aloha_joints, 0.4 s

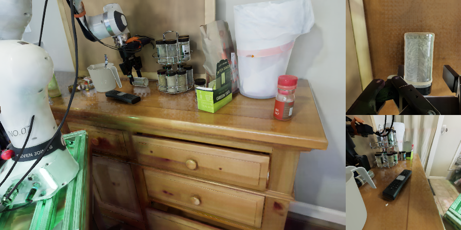R joints 46 22 12 -115 -20 134 -61, 350 488 42, 13 -10 -99, -73 -68 -3, 60. Camera 222 -590 354, 24 86 -45, 94 -32 -10
[0.806, 0.384, 0.203, -2.009, -0.349, 2.347, -1.061, 0.68]

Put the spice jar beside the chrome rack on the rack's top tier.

[0.832, 0.435, 0.179, -1.981, -0.399, 2.362, -1.010, 0.68]
